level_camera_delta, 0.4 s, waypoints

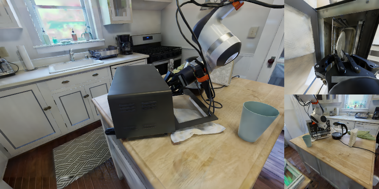R 73 261 498, -86 50 -11, -50 -86 -6, 22. Camera 380, -3 47 88, 100 6 0

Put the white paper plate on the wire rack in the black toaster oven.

R533497501499499500502
